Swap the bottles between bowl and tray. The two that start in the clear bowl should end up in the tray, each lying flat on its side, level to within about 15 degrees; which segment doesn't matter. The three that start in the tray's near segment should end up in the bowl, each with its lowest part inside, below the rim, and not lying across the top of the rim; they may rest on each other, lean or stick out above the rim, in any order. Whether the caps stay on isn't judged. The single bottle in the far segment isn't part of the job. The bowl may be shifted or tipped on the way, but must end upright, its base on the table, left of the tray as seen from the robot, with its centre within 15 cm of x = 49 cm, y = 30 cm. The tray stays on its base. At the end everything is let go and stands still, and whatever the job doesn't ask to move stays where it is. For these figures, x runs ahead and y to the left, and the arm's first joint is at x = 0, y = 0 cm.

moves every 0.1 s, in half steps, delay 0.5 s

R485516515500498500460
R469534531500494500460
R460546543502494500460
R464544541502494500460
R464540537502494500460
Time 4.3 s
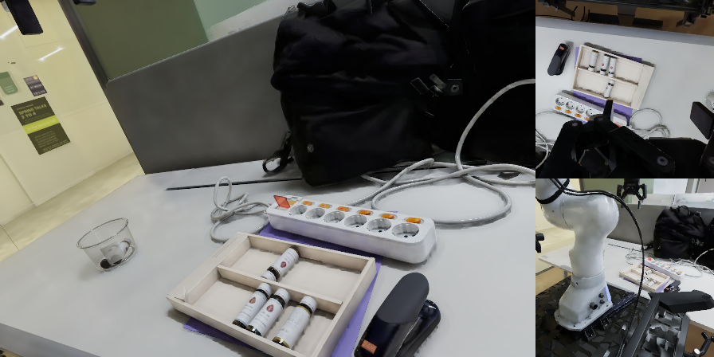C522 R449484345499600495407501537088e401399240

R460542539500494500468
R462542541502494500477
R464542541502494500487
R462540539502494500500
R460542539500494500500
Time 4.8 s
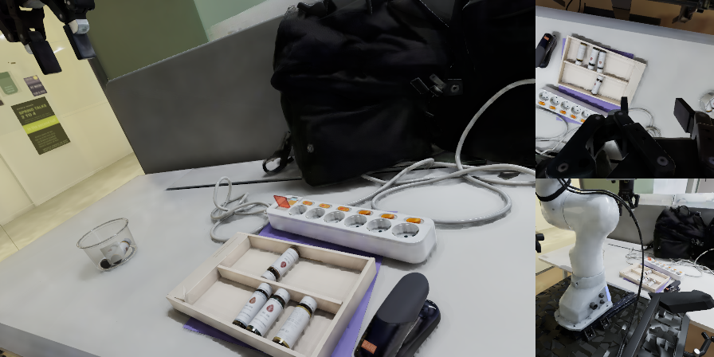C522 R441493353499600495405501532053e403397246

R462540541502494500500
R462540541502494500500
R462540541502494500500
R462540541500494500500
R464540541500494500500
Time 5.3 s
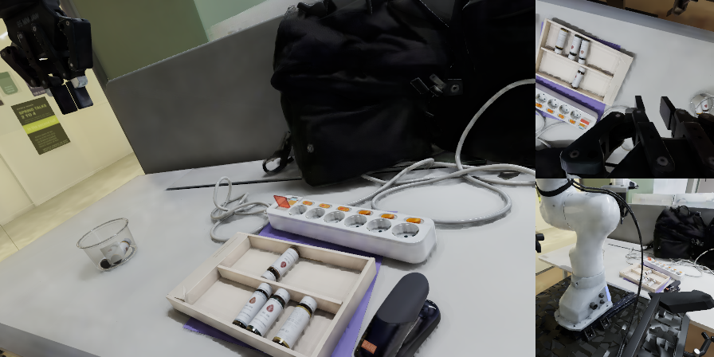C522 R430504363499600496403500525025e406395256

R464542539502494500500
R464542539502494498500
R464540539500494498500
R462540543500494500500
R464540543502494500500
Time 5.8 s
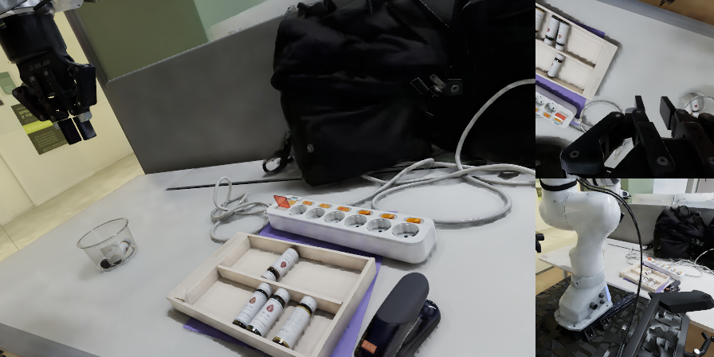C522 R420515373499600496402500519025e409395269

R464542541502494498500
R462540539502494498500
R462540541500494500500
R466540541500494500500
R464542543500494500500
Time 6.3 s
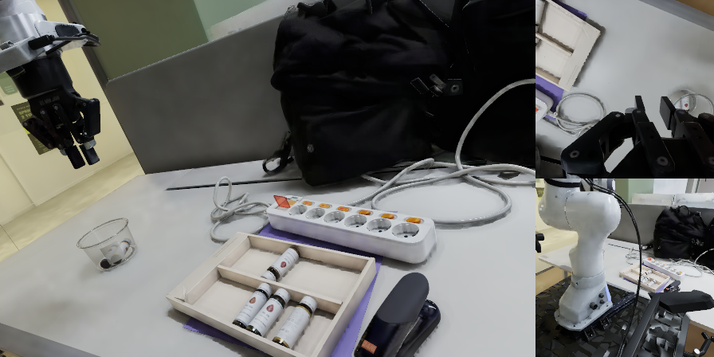C522 R410526383499600497401500513025e412397284

R462540541502494500500
R464540541502494500500
R466540541502494498500
R464542541500494498500
R462542541502494498500
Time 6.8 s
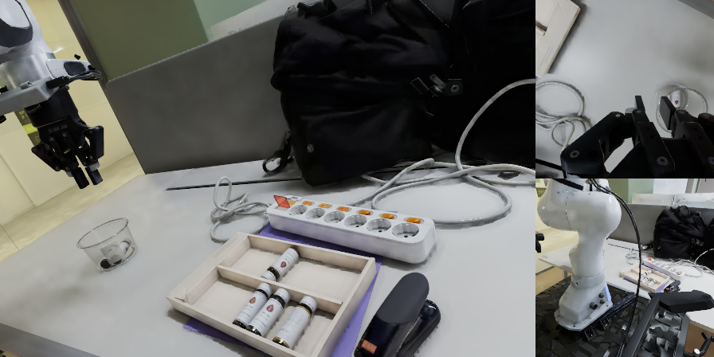C522 R400537393500600498400500507025e414402299

R464540543502494500500
R466540541502494500500
R468538539500494500500
R473532534500494498500
R480524526
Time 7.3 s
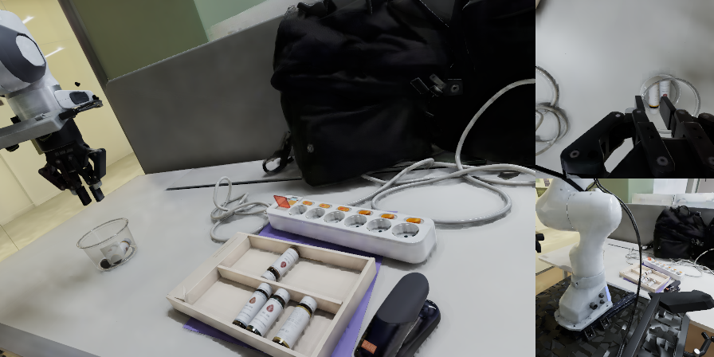C522 R391547402500600498400500501025e414410312

R491510515
R493508511500498500500
R491510511
R487514515502498500500
R489512513
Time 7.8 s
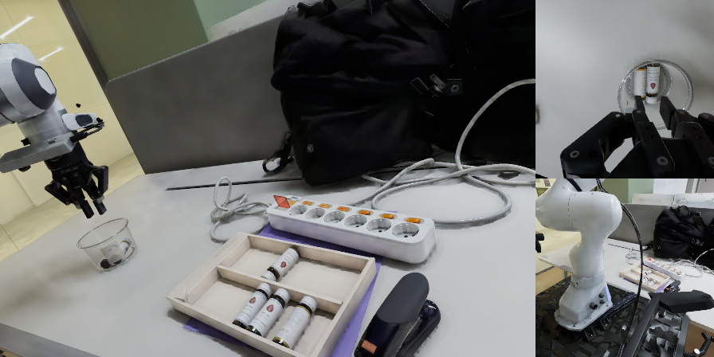C522 R382558412500600499400500495025e412420323

R493508511500498498500
R493508509
R493508511
R493508509
R497504506
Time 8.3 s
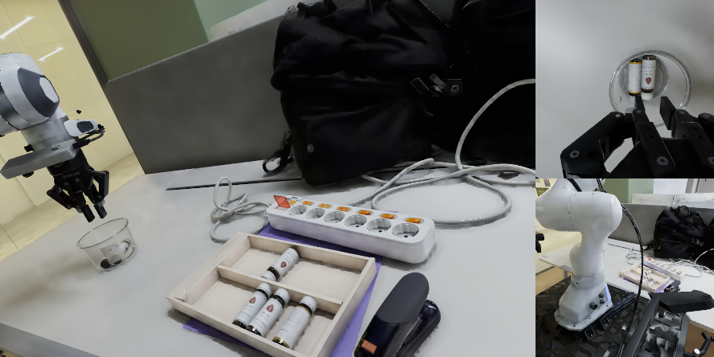C522 R379562415499600500400499493025e411424327

hold
hold
hold
hold
hold
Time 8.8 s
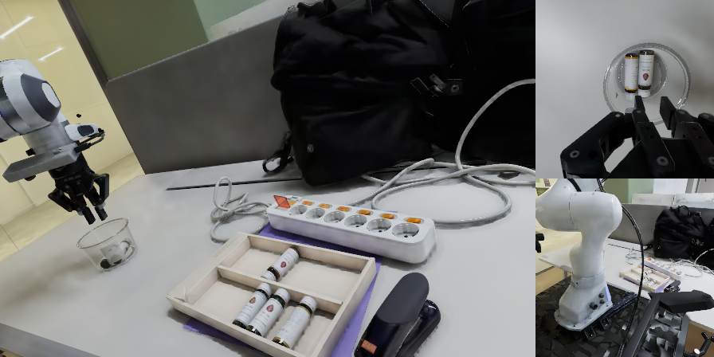C522 R377564417500600499400500493025e410426328

R501524492502498502475
R501548484501500506475
R499566486501500506478
R501562494499500506488
R498550502
R498548502
R500534504
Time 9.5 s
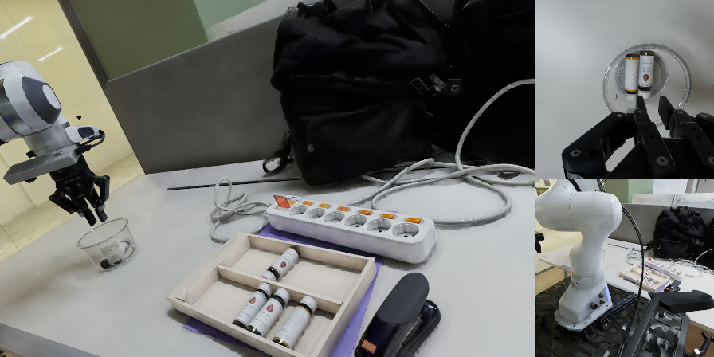C522 R377566416499600499400499492018e409428329

R498522504
R498510504
R498512500
R490510499
R482510498500500504500
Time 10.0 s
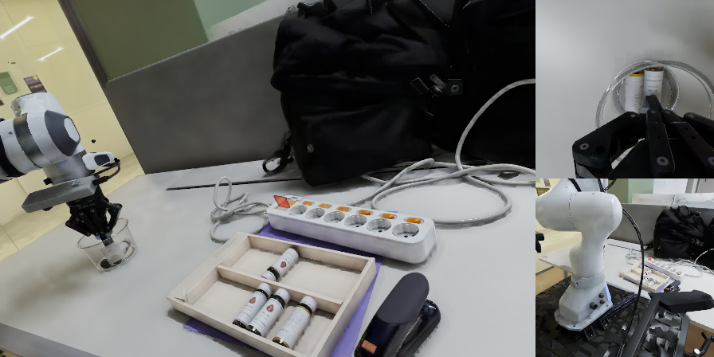C522 R377581414496600499400496493001e410435334

R474510498499500508500
R476510496499500510500
R484508495499500510500
R490506495499500508500
R494498495499500512500
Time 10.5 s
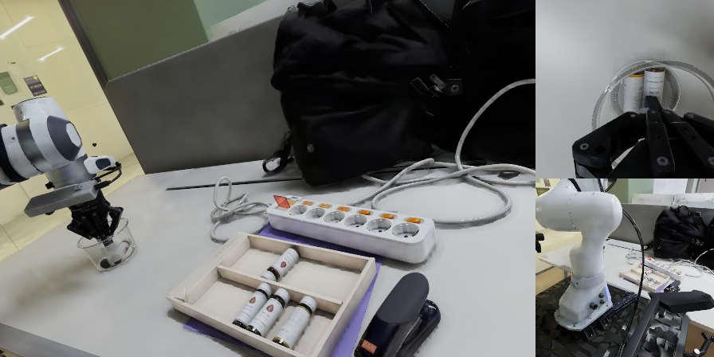C522 R376582414496600499400496492001e410437335

R496490496499500514500
R504490498498500518524
R506494499498500518524
R506502499499500512522
R506508501500500504513
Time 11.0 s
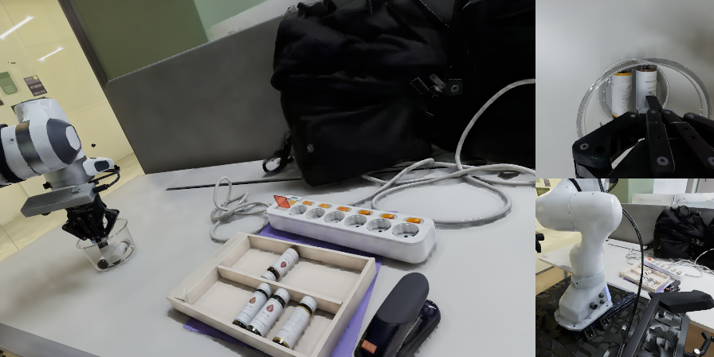C522 R372582414490599499401490493001e412438336

R498512500
R498516502
R498518504
R496518502
R494514501
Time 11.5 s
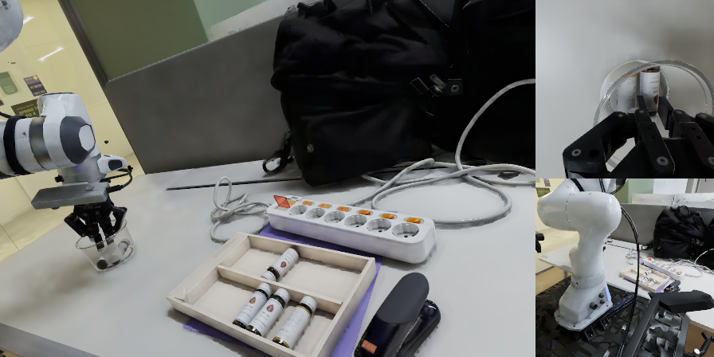C522 R374581414479598498402479493023e420438336

R494514501
R496514502
R496516502
R496516500502500500475
R498514500502500500475
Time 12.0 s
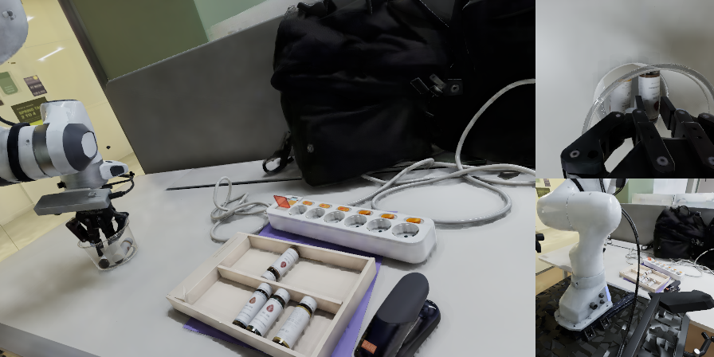C522 R373585414479598498402479493025e420440337

R498514498500500500477
R500512496500500500478
R500512496500500500478
R500512496
R500510496
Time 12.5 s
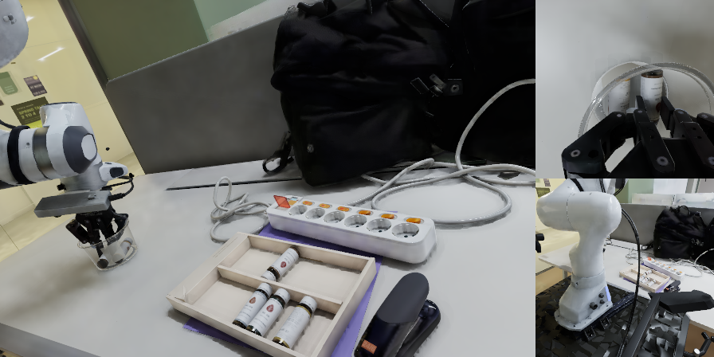C522 R373585414479598498402479493023e419441338

R500510496
R502502496
R504492496
R504492496
R502494498
hold
hold
R500500500
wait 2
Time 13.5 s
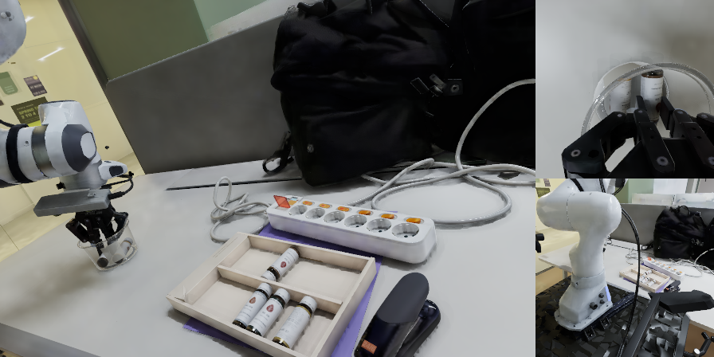C522 R373585414480598498402480493023e419440337

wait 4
R504478500
R508456501
R514416497
R515396493
R528406482498494498490
R539430469500490496490
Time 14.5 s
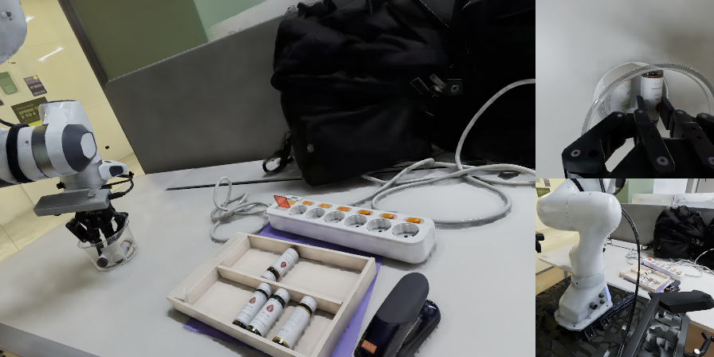C522 R373584414479598499402479493023e419439336

R550468460500486496490
R552486455502484496490
R552500455502484496490
R554502455502482496490
R552504455502482496490
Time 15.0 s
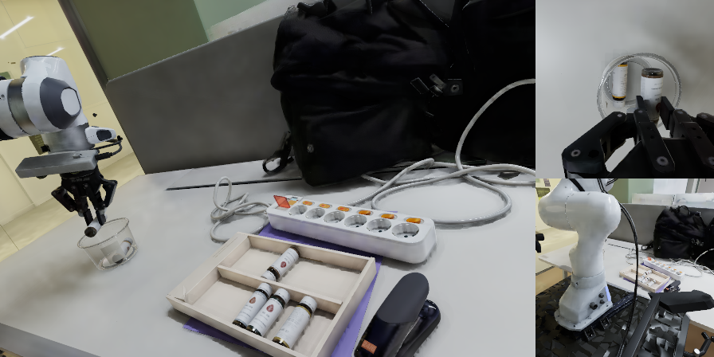C522 R378563413480598498402480490023e422426328

R554502457502484496490
R554504455503482494490
R554502455503482494490
R552502457502482496490
R554502455502482496490
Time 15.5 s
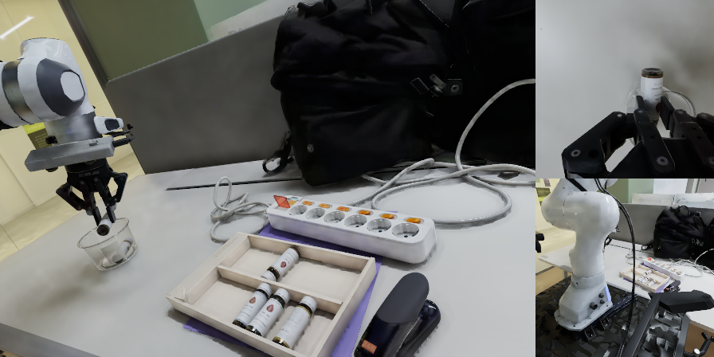C522 R391561402484599497404483476023e426418320

R554504455503484494490
R552504455503482494490
R552504457502482496490
R556502457502484496490
R556502457503482494490
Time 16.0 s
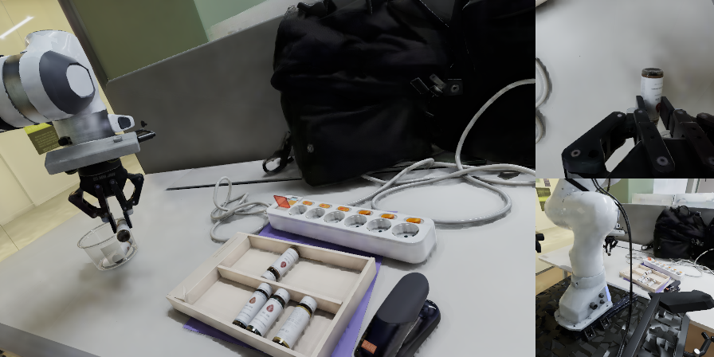C522 R407562390488599496410488458023e430413313

R552502455503482494490
R554504457503482494490
R556504455504482496490
R556504455504484496490
R554504455503484494490
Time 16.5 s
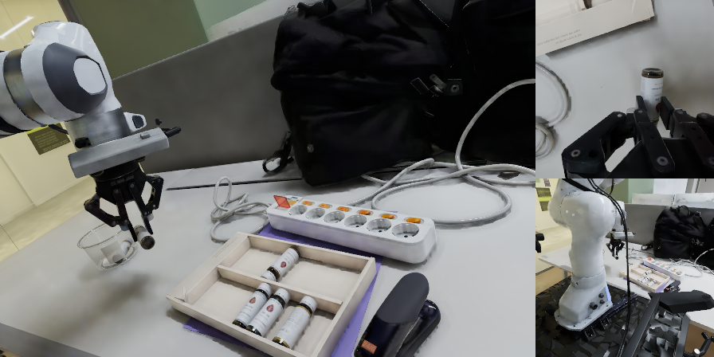C522 R420563379492600497417491445023e433409308

R554508457501484494490
R552510459502484496490
R534506475502490498490
R528510478502494498490
R524512482500494496490
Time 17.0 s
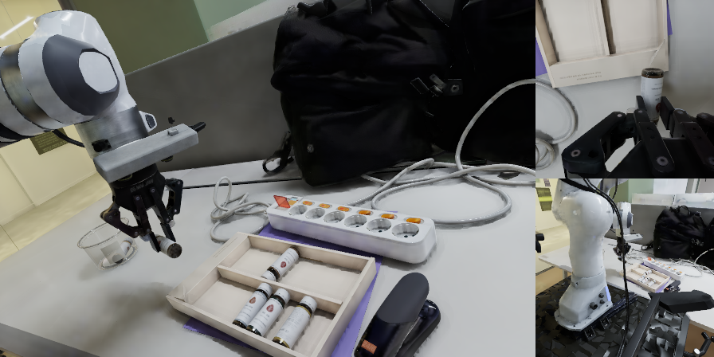C522 R435565366496600499428496431023e436406301

R532516475500494498490
R519510486
R513510493
R513512493
R517514490
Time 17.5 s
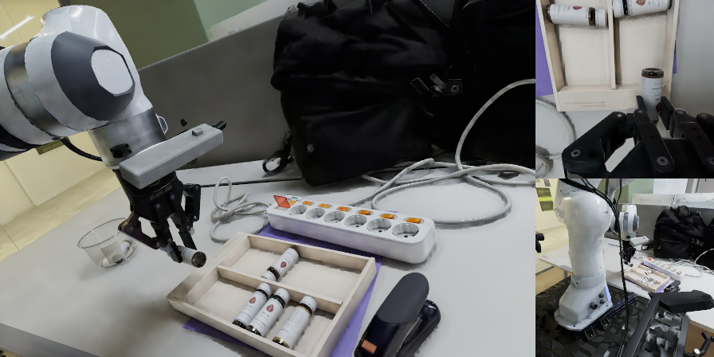C522 R445567358499600500436499423023e439406299

R515510493500498498490
R511508495
R509510495
R511510495
R511508495
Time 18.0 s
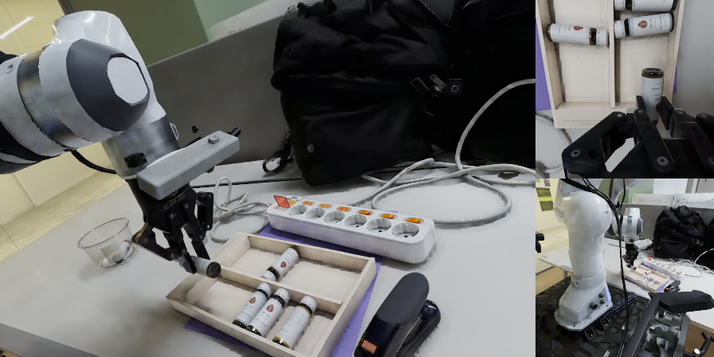C522 R450570354499600500437499422022e441407299

R506504499
hold
hold
hold
hold
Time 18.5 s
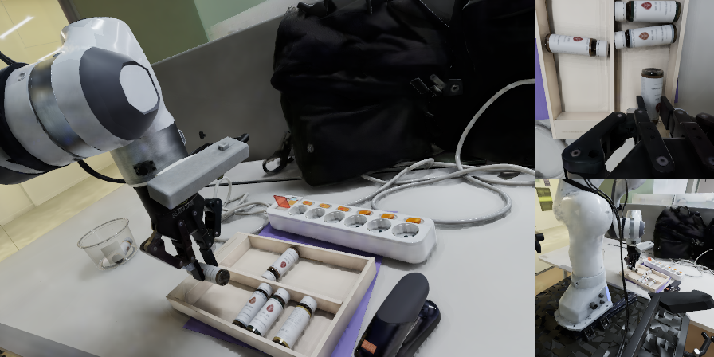C522 R453573352500600500438500421022e443409301

hold
hold
hold
R500516504
R497530506
R497536510
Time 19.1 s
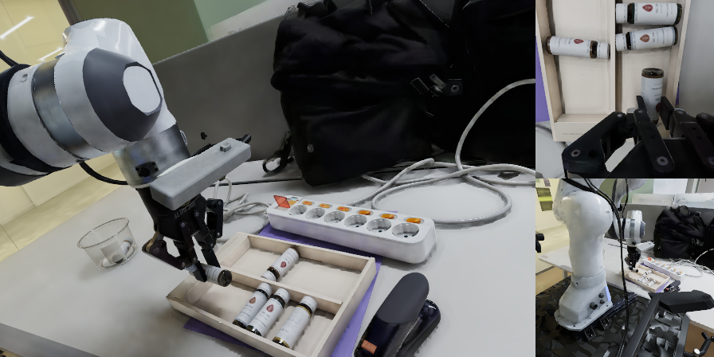C522 R453573352500600500438500421022e443409302

R499522508
R502512504
R500512500
R500516500
R500516502
R500514502
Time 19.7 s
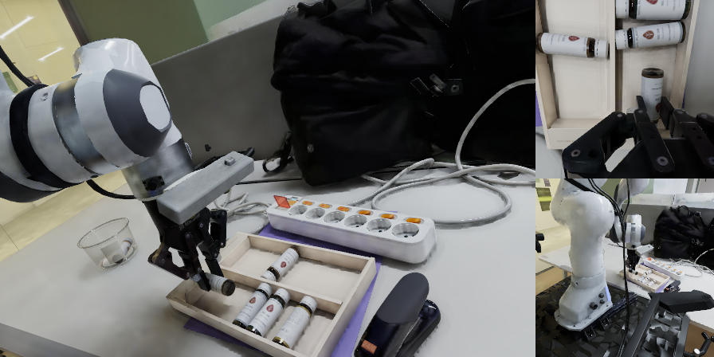C522 R453579353500600499438499421022e445413307

R500512502
R500508500
hold
R500500500502500500514
R500500502502500500506
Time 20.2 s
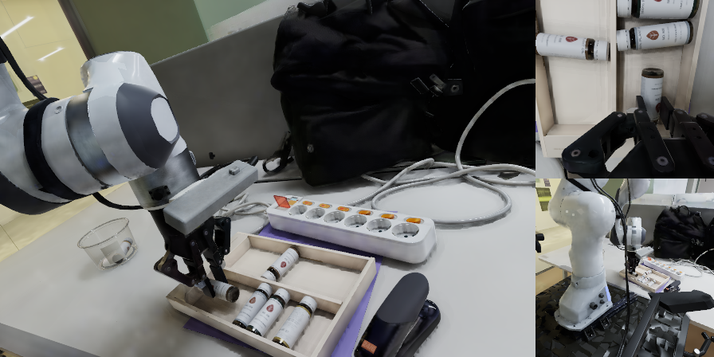C522 R453582353500600499438500421022e445416310

R500500500500500500506
hold
hold
hold
hold
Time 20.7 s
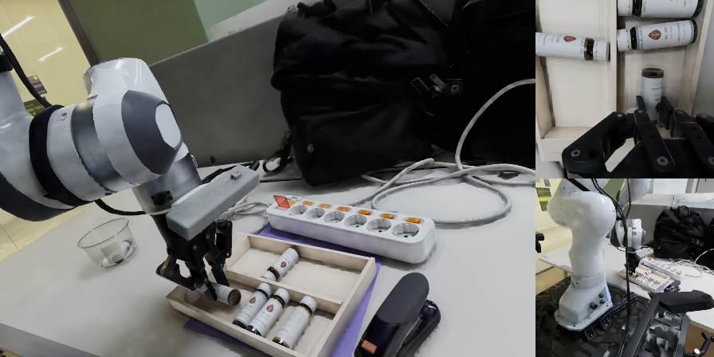C522 R453584353500600500438500421026e445417312

R498458502
R496416504
R483402510500506498500
R464422519500510500500
R442462537500512502500
R450476538500514500500
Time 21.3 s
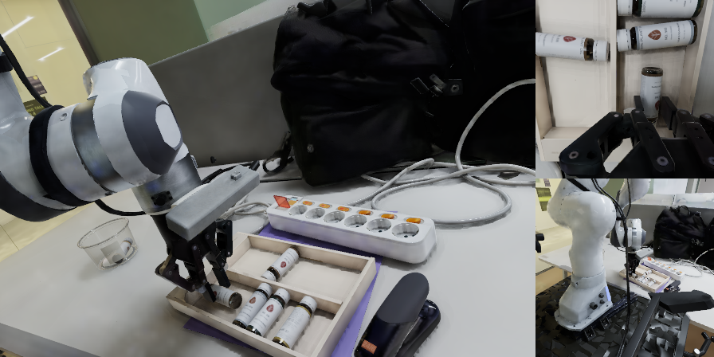C522 R453583354500600500438500421028e444416310

R454492540500516498500
R448498541500516498500
R450500544500516498500
R452502544500516498500
R454502542500516498500
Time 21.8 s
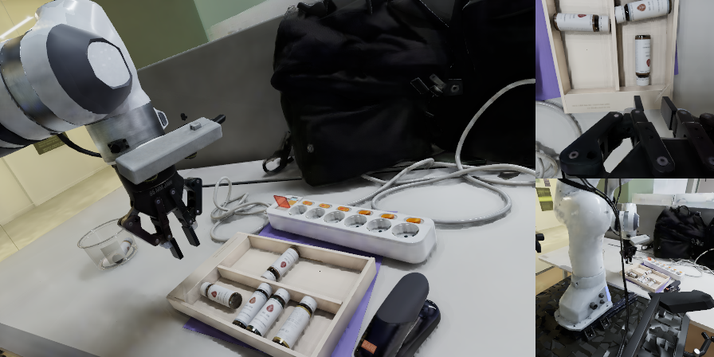C522 R445565360501600501432501427028e436405298

R452502544500514498500
R450502544500514496500
R452502542500516496500
R452502544500516498500
R454502544500516498500
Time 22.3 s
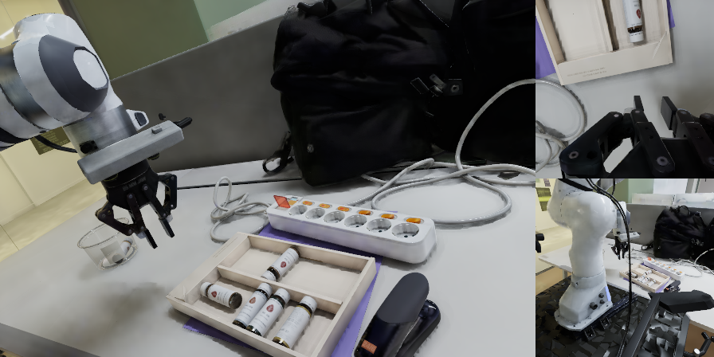C522 R432564370502600501422503437028e431406303

R454502544500516498500
R450502544500516498500
R450502544500516498500
R454502544500516496500
R452502544500516496500
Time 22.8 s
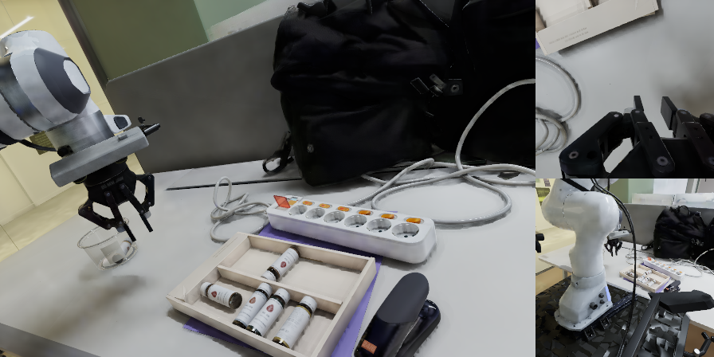C522 R417564383505600501413505450028e425409310

R450500544500514498500
R452502546500514498500
R454502546500516498500
R452502544500516496500
R450500544500516498500
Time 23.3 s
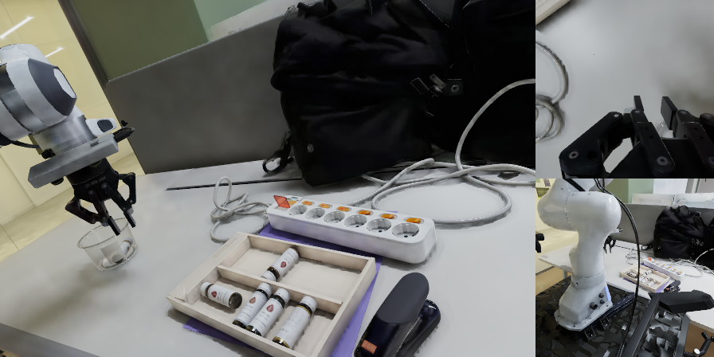C522 R404564394507600501407507464028e419414316

R456502540500514498500
R465502535500512498500
R473502528500510498500
R485500515
R489502513500504498500
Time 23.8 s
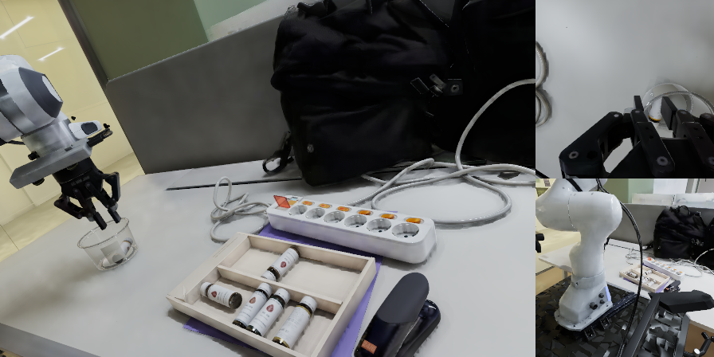C522 R390563406509600501403509478028e413419322

R489502513
R483502514500504500500
R489502511
R493500511500504500500
R491502511
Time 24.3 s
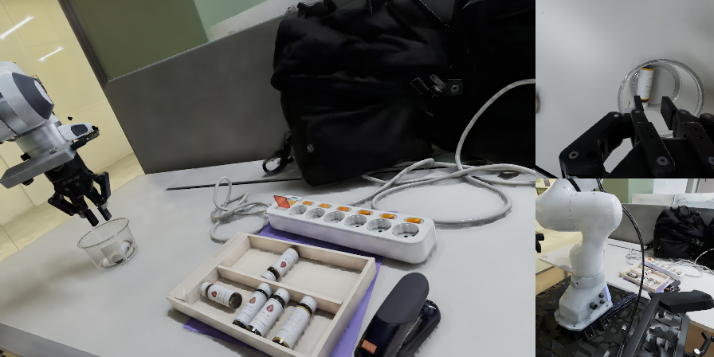C522 R382563413510600501401510487028e408424326

R489502509500504498500
R491502509
R495500506
hold
hold
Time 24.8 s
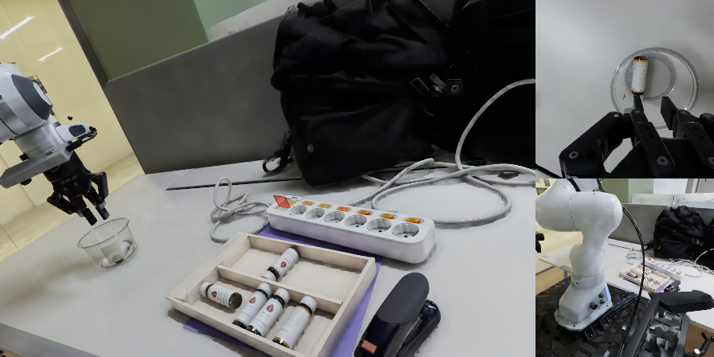C522 R379563416510599501401510491028e406426328

hold
hold
R517524493501500494500
R532546485501500486500
R529564487501500488500
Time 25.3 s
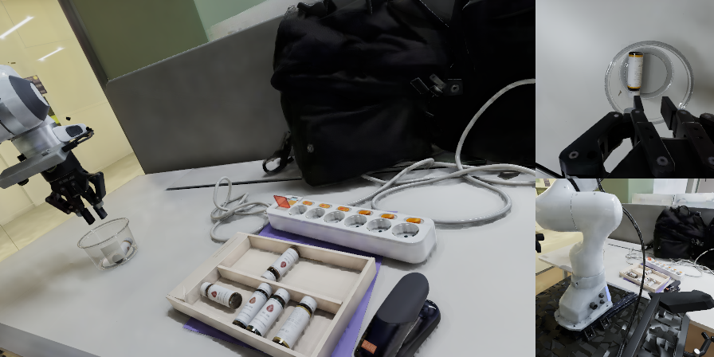C522 R377563417511599501401511492028e405427329

R514560495503500492500
R510534503
R504530504
R498530502
R500534504
R500526504
R502516504
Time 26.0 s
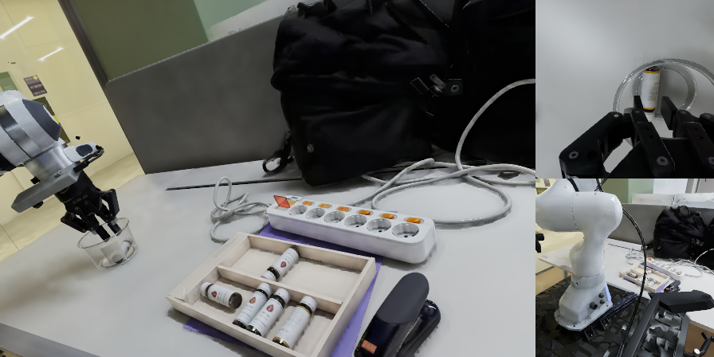C522 R382576414518598501402518492028e402432332

R496512502500500502500
R492512501
R488512499499500510500
R486510501499500514500
R494504501499498510500
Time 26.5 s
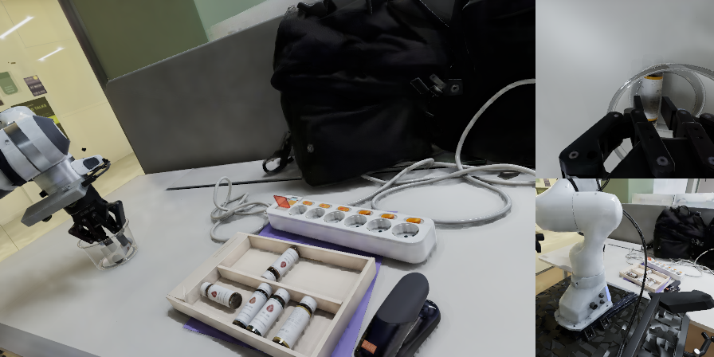C522 R382583414519598501402519492028e401437334

R494504499499498510500
R486508497499500514500
R492506499499500512500
R500504500
R498504498500500500472
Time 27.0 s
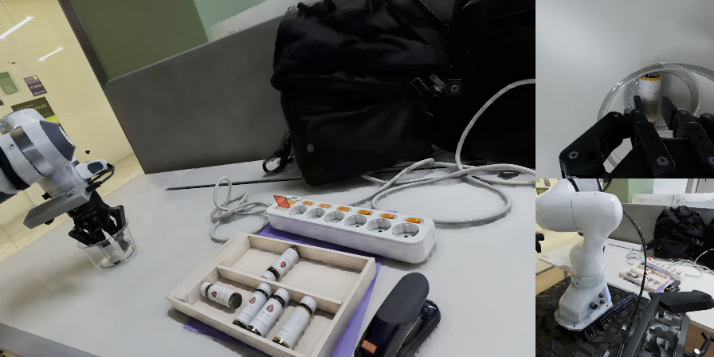C522 R381585414513599501401513493028e403439336

R496504498500500500472
R500504498500500500475
R500502500500500500478
R500502500500500500478
R500500500500500500478
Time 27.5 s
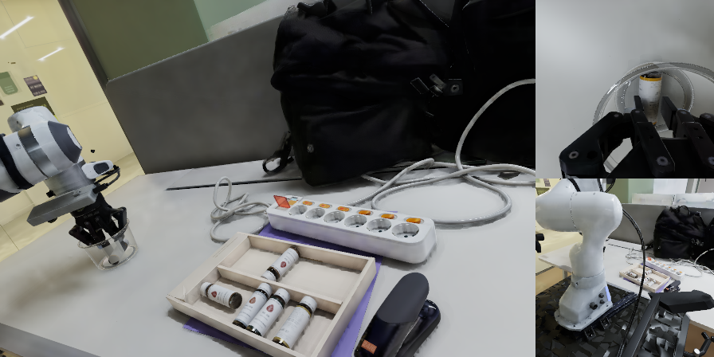C522 R379586414506600500400506492027e407439336

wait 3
R498478500
R498456500
R496416498
R498396496
R513400489498496500490
R528414482498492502490
R545452474500488502490
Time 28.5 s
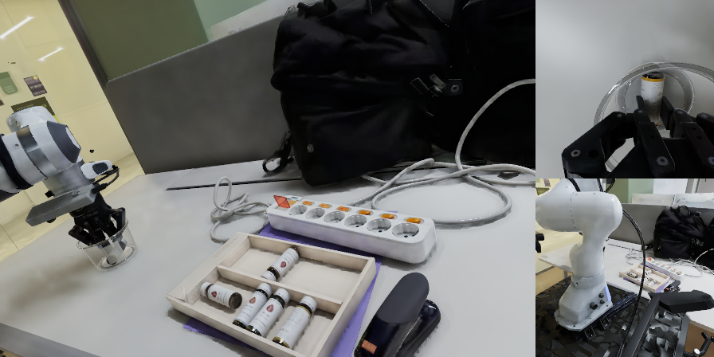C522 R379584415506600500400506492023e407438335

R555474469500484502490
R557498467500484502490
R559500469500484502490
R559498471500482502490
R557498471500482502490
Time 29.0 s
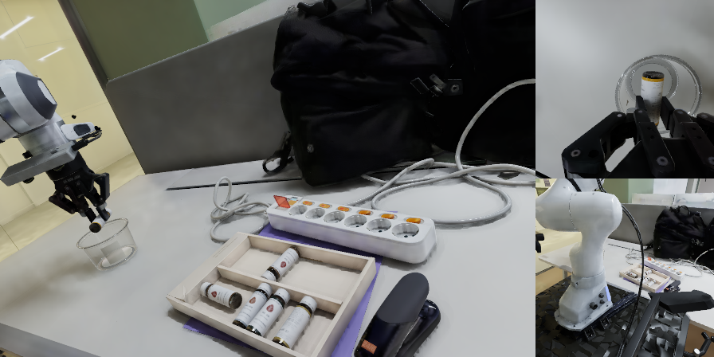C522 R382562413506600500401506488023e410423326

R557498471500484502490
R559500469500484500490
R557500469500482500490
R557500469500482502490
R559498471500484502490
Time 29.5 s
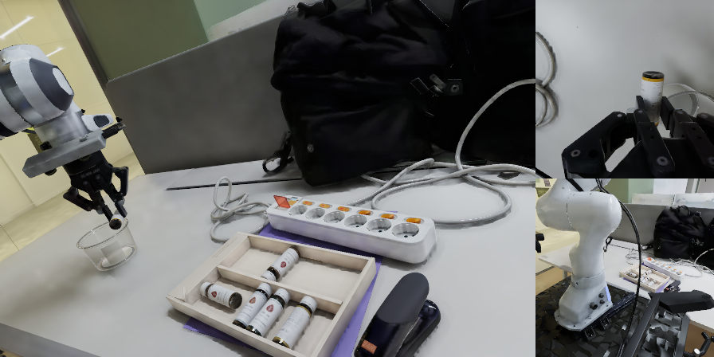C522 R398562405505600500404505473023e418417321

R561498471500484502490
R557500471500482502490
R555500471500482502490
R557500471502484502490
R559498471502484500490
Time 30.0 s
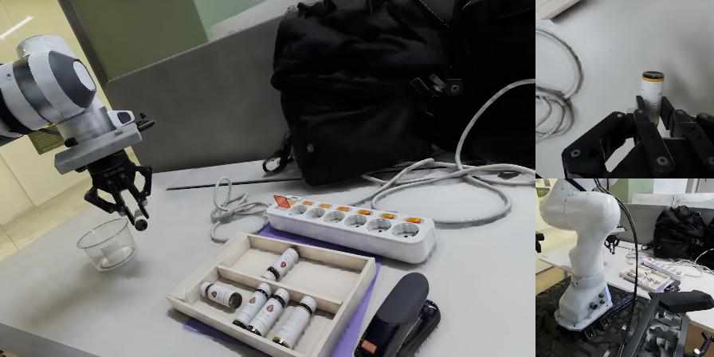C522 R414563397504600500409503458023e424414316

R559500469500482500490
R559500471500482500490
R557500473500484502490
R559500469500484502490
R559502469500484502490
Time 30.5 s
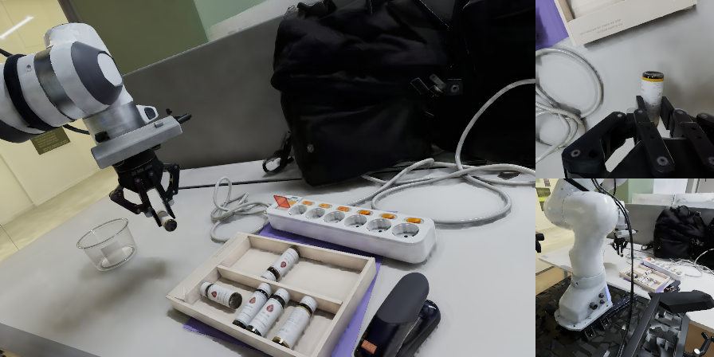C522 R428564390502600500416502446023e431412313

R557500471500484500490
R555504473500484500490
R557508473500484500490
R536506485500492502490
R527510486500494500490
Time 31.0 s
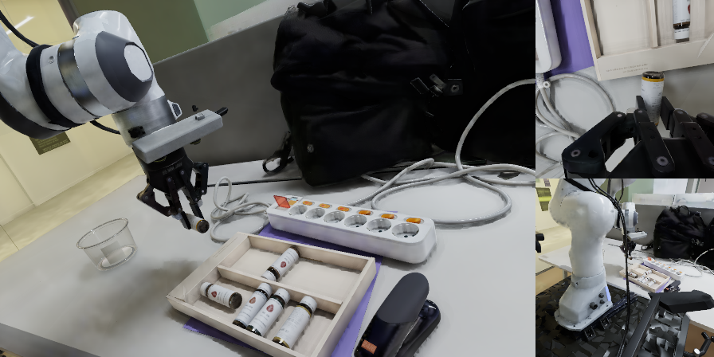C522 R445566381501600500426501432023e439412308

R525510490500492500490
R536514485
R525508490
R514506495500496500490
R510506497
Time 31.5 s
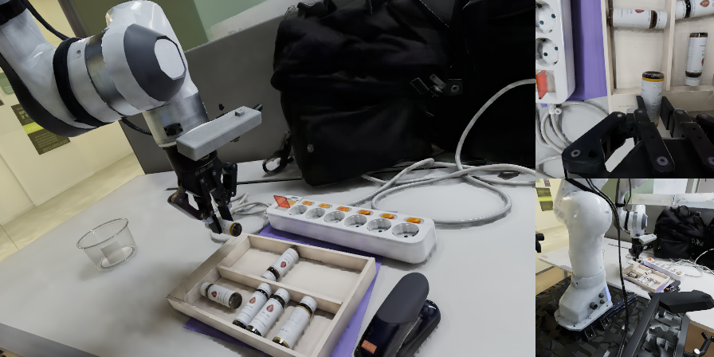C522 R458568375500600500435500424023e445412305

R517510493
R516510495
R512506497
R512504497
R512506497
